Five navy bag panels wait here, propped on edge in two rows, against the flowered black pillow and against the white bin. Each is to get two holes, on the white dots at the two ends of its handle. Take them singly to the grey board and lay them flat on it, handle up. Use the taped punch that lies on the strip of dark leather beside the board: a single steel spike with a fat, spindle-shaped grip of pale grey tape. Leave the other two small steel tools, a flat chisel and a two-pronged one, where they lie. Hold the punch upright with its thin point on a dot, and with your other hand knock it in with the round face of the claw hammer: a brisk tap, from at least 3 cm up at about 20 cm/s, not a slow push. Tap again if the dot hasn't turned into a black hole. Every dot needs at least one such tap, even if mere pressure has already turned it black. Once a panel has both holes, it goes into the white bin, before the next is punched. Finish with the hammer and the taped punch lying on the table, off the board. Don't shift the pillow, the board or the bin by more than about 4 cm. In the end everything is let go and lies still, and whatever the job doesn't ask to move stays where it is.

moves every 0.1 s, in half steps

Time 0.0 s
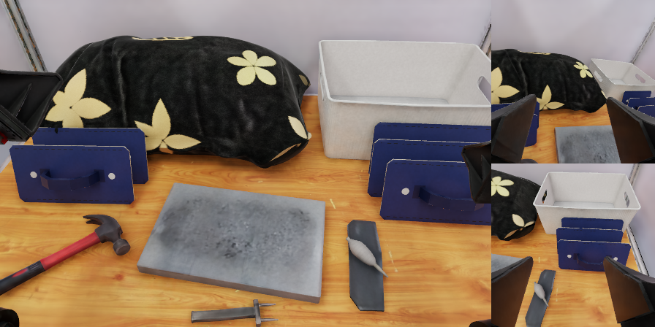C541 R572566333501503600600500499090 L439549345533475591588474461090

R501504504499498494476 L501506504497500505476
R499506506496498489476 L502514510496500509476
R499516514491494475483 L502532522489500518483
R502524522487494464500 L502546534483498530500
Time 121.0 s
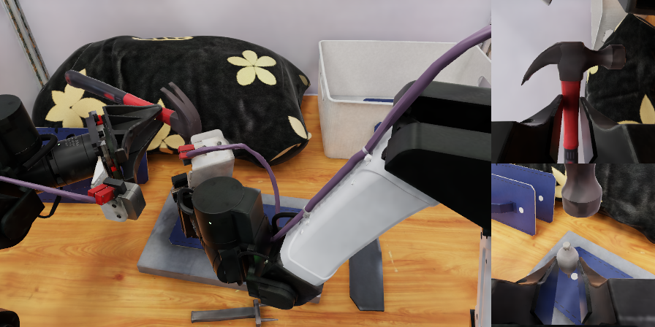C541 R475609359459510591591501541023 L468578366591498542501600504022

R505536526496510491490 L495536505486504503490
R506534521496508491490 L497536505484504503490
R509532517496508491490 L498536502484504503490
R510532510496506491490 L502536502484504503490
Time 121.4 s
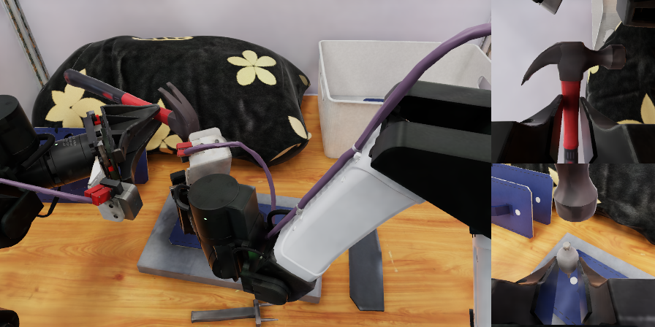C541 R475609361461510591592501539023 L467578366591497541501600505022

R510532508496506491490 L501536504484504503490
R510532508496506491490 L501536504482502503490
R510532508496506491490 L501538506482502503490
R509528506496506491490 L501534504482502503490
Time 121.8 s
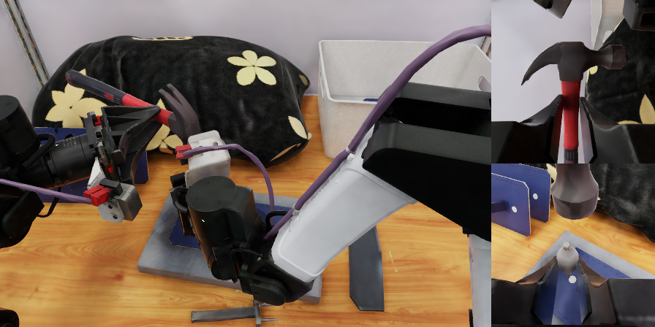C541 R475612362462512592592499538023 L468579366591498541501600503022

R509518504499504494490 L501530504484502503490
R505506503 L500520502488500502490
L500510500494500501490
hold
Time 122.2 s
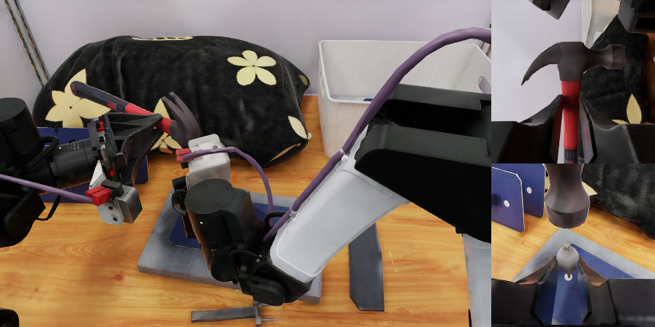C541 R476614362464513592593498537023 L467583367591502541500600497022

hold
L502496500
L502494500
L502494500
L500496500
R500496500 L500496500
L500496500
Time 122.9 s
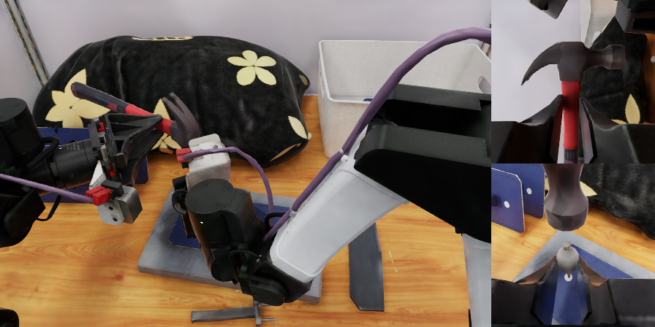C541 R476614362464513592593498537023 L467583367591502541499600497022

L502496500
L500496500
L498496500
L498496502
L500496500
R500504500 L500496500
R498508500 L496496503
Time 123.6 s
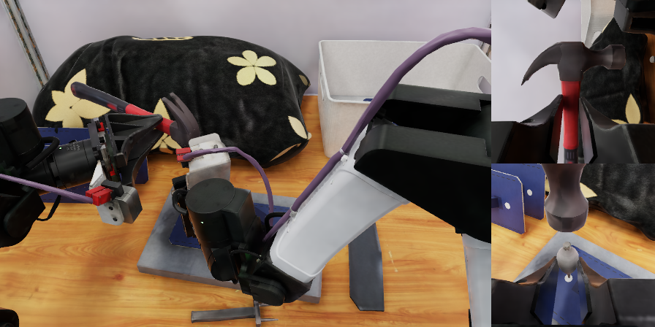C541 R476613362464512592593498537023 L467583367591502541500600497022

R498514502 L495498505
R498520502 L497498505
R496518503 L497500505
R498518502 L497502505
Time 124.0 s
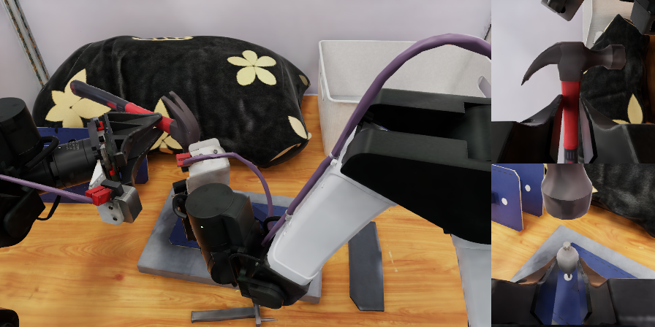C541 R476616363464513592593497537023 L467582367591501541500600498022

R496516503 L495504505
R496512501 L497504505
R498512500 L497504505
R498510500 L497504505
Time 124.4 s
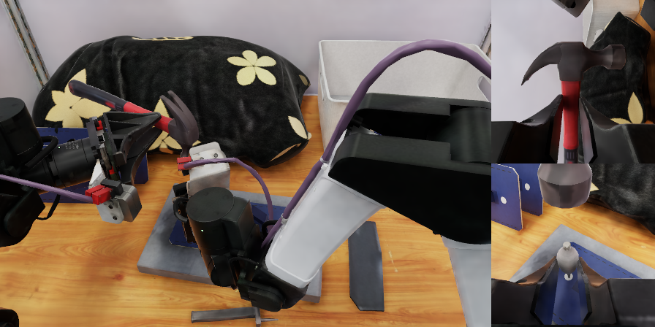C541 R475617363464512593593498536023 L467582367591501541500600498022

R498510500 L498504502
R500510500 L498504502
R500510500
R500510498
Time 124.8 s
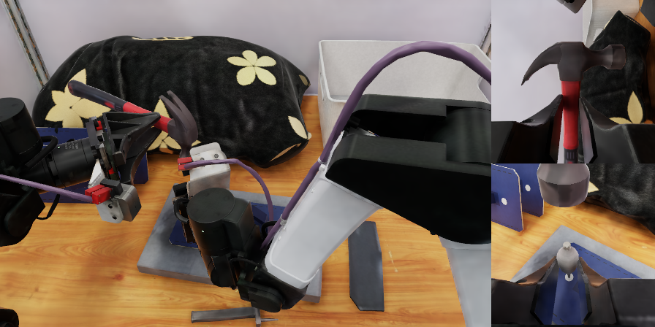C541 R475617363464511593593499536023 L466583368591501542500600498022

R500510498
R500510498
R500510498
R500510498
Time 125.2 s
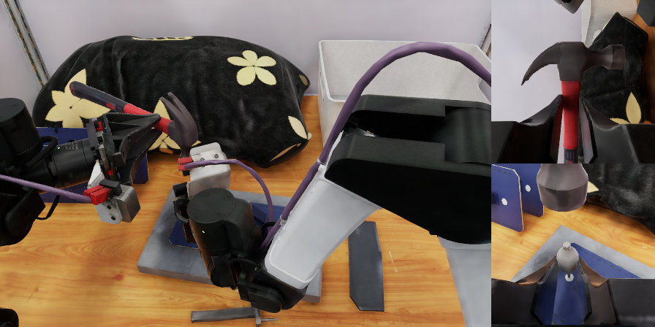C541 R475617363464511593593499536023 L466583368591501541500600497022

R502510498
R502510498
R502510498
R502510498
R502508500
R502508500
R502508500
R502508500
R502508500
R502508500
R502508500
R502508500
R502508500
R502508500
R502508500
R502508500
R502508500
R502508500 L500514500
R502508500 L502532500
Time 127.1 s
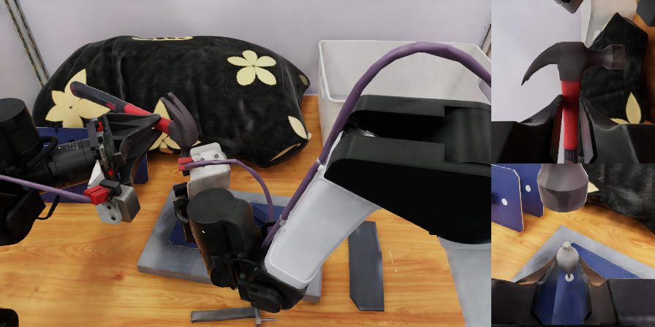C541 R475617363464511593593499536023 L467584368591501540500600497022

R502508500 L502560498
R502508500 L501586494
R502508500 L499602486
R502508500 L499538484
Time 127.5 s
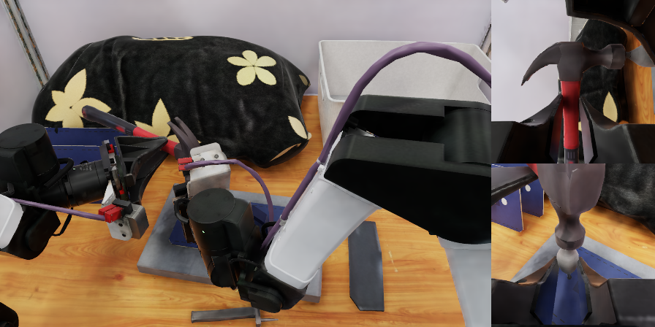C541 R475617363464511593593499536023 L467596370591503540499600495022

R502506500 L499466482510500498490
R501506496 L498452478
R502506498 L499458482
R502486498 L501454492492500501490
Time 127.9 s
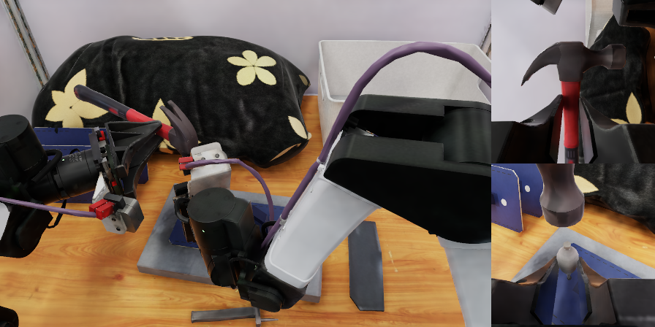C541 R475617363464511593593500536023 L466586368591498540501600503022

R502466498 L502452498487500505490
R501466496 L502464498487500505490
R502466498 L501478496491500504490
R501468496 L502516498487500505490
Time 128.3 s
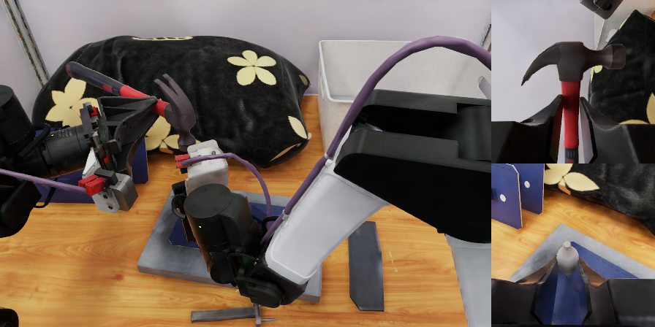C541 R475617363464514592593497537023 L467576368591497540501600504022

R500468498 L502536498483500505490
R500468498 L502528498488500502490
R500468498 L502520498492500501490
R500468498 L502514498
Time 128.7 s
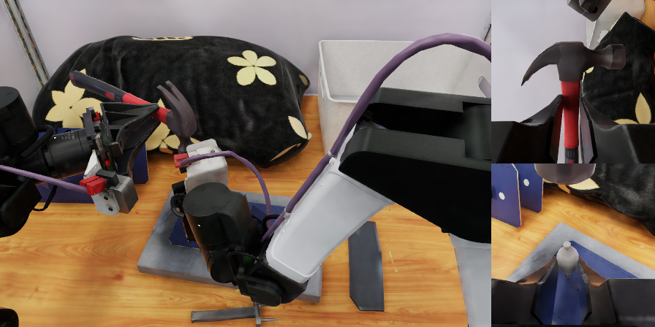C541 R476617363464516592593495537023 L467579368592500540500600499022

R498468498503502507490 L501512496
R496470501504502509490 L502510498
R496470501506502511490 L500508498
R496470503506502511490 L500506498
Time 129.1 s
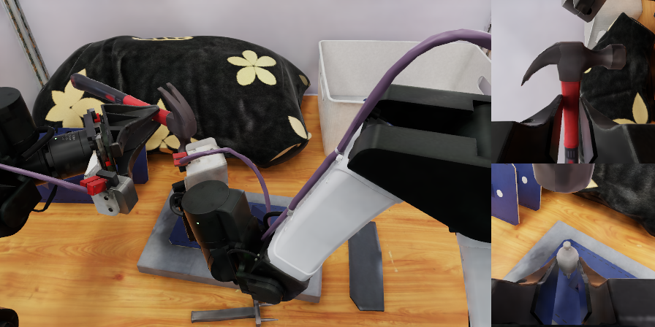C541 R476617363464517592593494537023 L467580368591501540500600497022

R494472503506502511490 L500506498
R494474503504500511490 L500506498
R494480503504500509490 L500506498
R496488503503500506490
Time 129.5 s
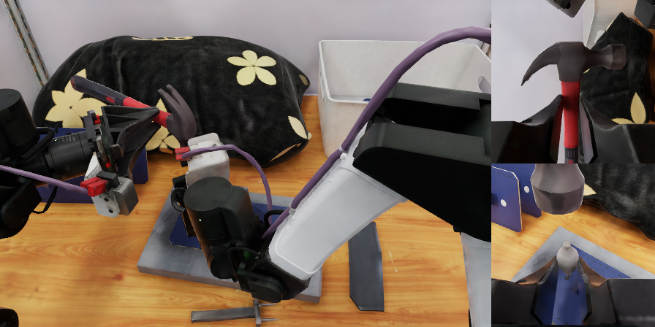C541 R476614363464514592593497536023 L466580368591502541500600497022

R498494500
hold
hold
R500504500
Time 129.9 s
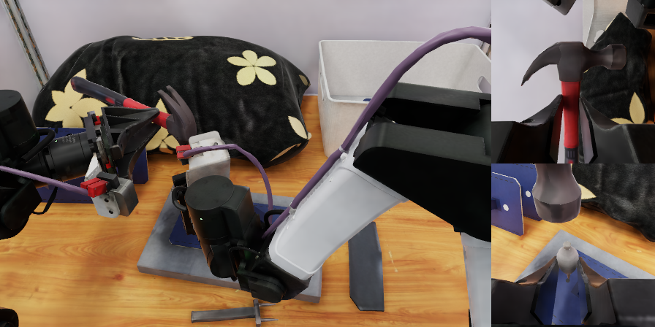C541 R476613363464512593593498536023 L466581368591502541500600497022

R500506500
R500504500
R500504500
R500504500
R500504500
R500504500
R500504500
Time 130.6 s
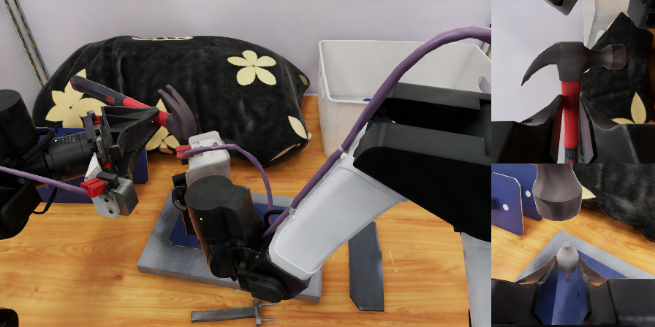C541 R476613363464512593593498536023 L466580368591501541500600497022

R500504500
R501498492 L494500499500498500490
R503492485498498498490 L488500500
R510476468493498495490 L469500500500492500490
R517460450491498494490 L455496498502488500490
R527452440488498492490 L438492497502484500490
